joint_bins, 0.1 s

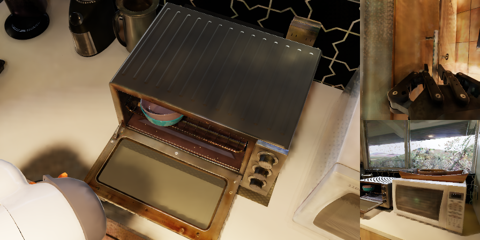R joints 53 40 23 -116 -68 120 34, 476 -250 119, -27 -56 -78, -11 83 -55, 29. Camera 0 -143 1145, 28 -46 -84, -85 -52 0

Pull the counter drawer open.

128 128 128 128 128 128 128 86
